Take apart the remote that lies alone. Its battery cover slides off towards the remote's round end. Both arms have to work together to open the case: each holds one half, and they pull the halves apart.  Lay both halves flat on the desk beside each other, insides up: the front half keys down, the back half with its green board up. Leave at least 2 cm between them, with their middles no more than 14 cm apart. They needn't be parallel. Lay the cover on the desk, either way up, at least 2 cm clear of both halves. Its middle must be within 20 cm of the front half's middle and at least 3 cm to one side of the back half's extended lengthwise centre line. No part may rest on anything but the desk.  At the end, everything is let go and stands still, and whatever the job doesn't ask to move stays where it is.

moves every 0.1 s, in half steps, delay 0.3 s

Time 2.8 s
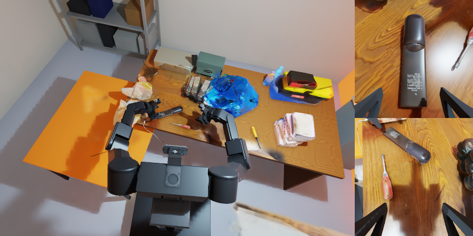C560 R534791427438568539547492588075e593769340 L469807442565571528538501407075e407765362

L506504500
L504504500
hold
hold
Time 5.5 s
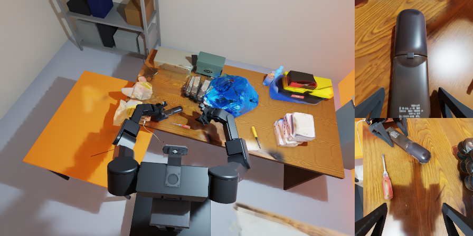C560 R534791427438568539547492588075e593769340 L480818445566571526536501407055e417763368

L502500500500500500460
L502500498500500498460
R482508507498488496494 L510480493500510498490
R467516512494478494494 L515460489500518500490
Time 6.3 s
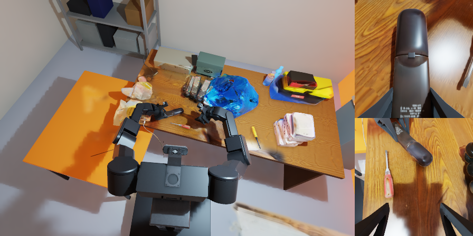C560 R530793429436571529535493594069e591764348 L482814442568571518525500403044e418760371

R455548519488476495500 L527520480496534504490
R457550519488478495500 L527528484498532504490
R461552513492488497500 L511528491498518504490
R470552502494498498500 L498526500498502506490
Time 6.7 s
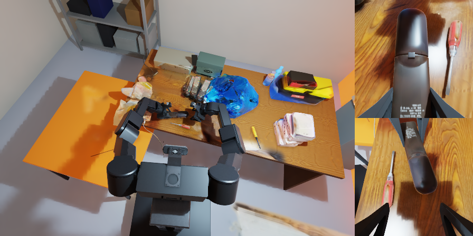C560 R522800432436576513515496599069e582757360 L490813438572569499498501400044e425750380

R481546493 L488518503
R485540491 L484512503
R481532493 L490506503
R477530494e485492511 L490506503
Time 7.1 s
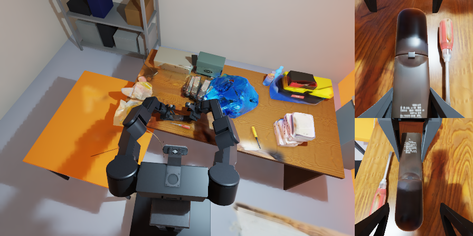C560 R516808435436577508510499599069e575751368 L493818436571570493489500401044e435743385

R479524493e487490511 L490506503
R488518497 L492508501
R488508501 L492508501
R486510499 L492508501
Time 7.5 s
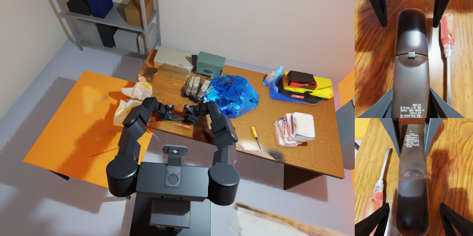C560 R514814434437577507510500599069e573750370 L493818437571570493489500401044e435743385

R484512499 L494506500
R484514497 L494506500
R486508497 L494506498
R490504499 L494506498
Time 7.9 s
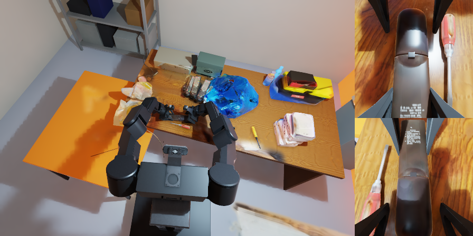C560 R513816434436577507511500599069e571749371 L493818437571570493490501401044e435743385

R492502499
R492500499
R490498499
R490500499
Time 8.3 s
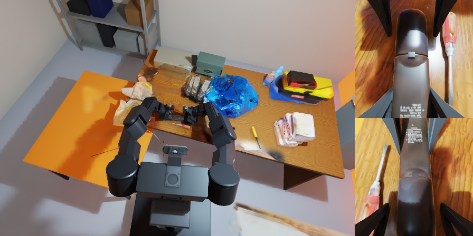C560 R513817434436577507511500599069e570749371 L492818437571570493490501401044e435743385

R490498499
R494500498
R498500500
hold
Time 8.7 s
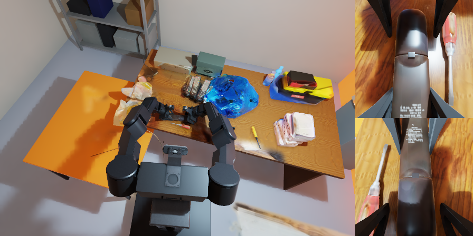C560 R512817434436577506510500599069e570749371 L492818437571570493490501401044e435743385

hold
R492494503
R484490507
R484490507
R490492505
R504498502
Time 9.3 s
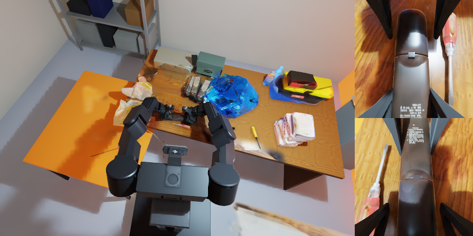C560 R511817434437578506510500600069e569749372 L492818437571570493490501401044e435743385

R506502500
R506502502
R506502500
R506502500
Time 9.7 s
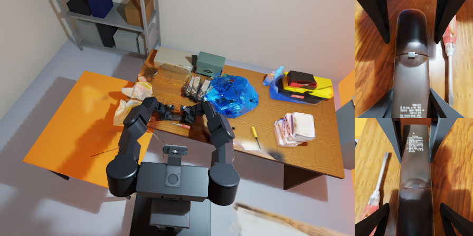C560 R509816435437577506509500600069e568749372 L492818437571570493490501401044e435743385

R506500500
hold
R502502500500500500460
R502500500500500500460
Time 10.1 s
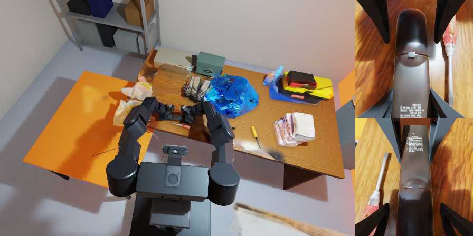C560 R509816435437577506509500600069e568749372 L492818437571570493490501401044e435743385

R502502498500500498460
R502504500500500498460
R504502502500500500460
R502502500500500500460
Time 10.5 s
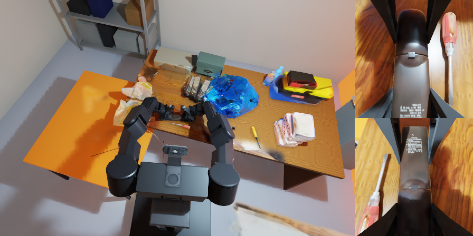C560 R509815435436577506510500600043e568749372 L492818437571570493490501401044e435743385

hold
hold
hold
hold
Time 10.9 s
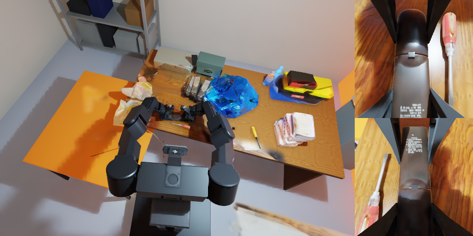C560 R509816435436577506510500600043e568749372 L492818437571570493490501401044e435743385

R510500499 L498500500
R520498499 L496500500
R534496498 L494500500
R550498499 L492500501
R562494500 L490500505
R568496499 L486502507
R564498502500504496490 L478502508
R552490502500504496490 L469504510500496506490
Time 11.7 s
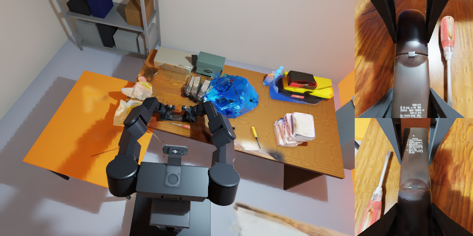C560 R512815434435576505508501600043e571749371 L495818436572568492488501401044e436743385

R522480502 L481500509
R502474502 L486500507
R500474502 L488500507
R502476504 L488500507
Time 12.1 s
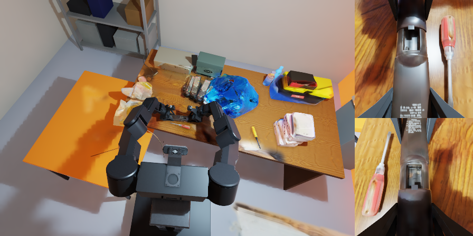C560 R521814433438578505510502599043e576748370 L494818436572569493489501401044e436743385

R504478502 L488500507
R502478502 L492500507
R502480502e516488499 L492500507
R502488500e514488499 L494500502
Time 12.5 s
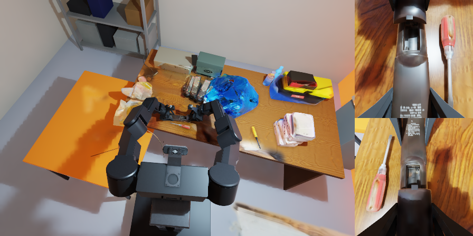C560 R522811434438578505510501599043e578748369 L494818437572569493489501401044e436743385

R508500497504498496490
R502492504
R498492500
R498492500
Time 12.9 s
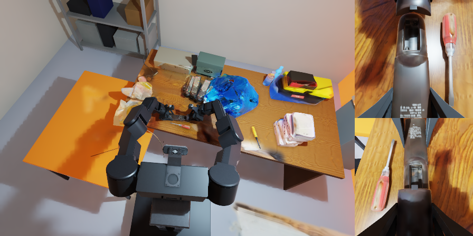C560 R522809434437577506511501599043e579747369 L492818437571570493490501401044e436742386

R498494500
R498496500
hold
hold
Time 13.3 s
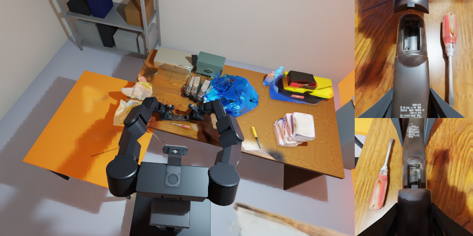C560 R522809434437577507511500599043e580747368 L492818437571570493490501401044e436742386

hold
R516496475500498502490
R531492450500496504490
R544502437500498504490
R541516433498498504490
R528516438500496506490
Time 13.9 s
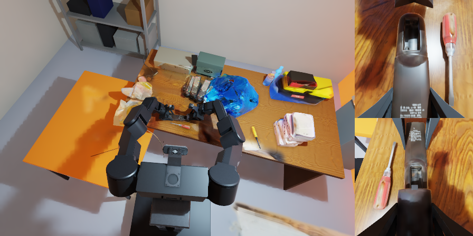C560 R524806430435576506509499600043e584749365 L492818437571570493490501401044e436742386

R520512446502496506490e543508459
R514510465e530496476
R514520471
R502524474498496502490
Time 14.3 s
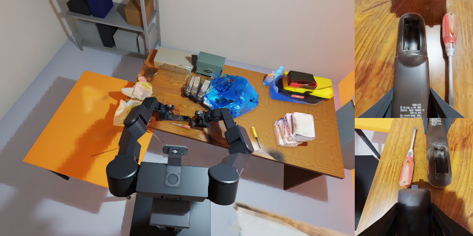C560 R532808419432573506509500600043e594754355 L492818437571570493490501401044e436742386

R504532470
R512530473
R511522481
R505520488
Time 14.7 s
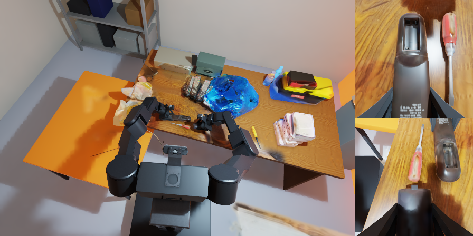C560 R534811415431572506507499600043e598754351 L492818437571570493490501401044e436742386

R499522490
R499524488e502496502
R499528488e500494504
R505524490
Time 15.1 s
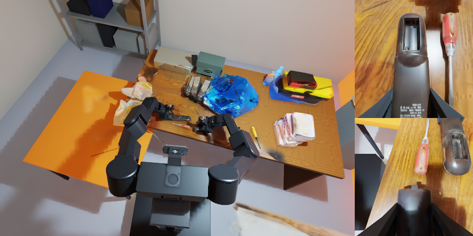C560 R536813413431572506507499600043e599755350 L492818437571570493490501401044e436742386

R508512499
R506508500
R506508500
R506508500
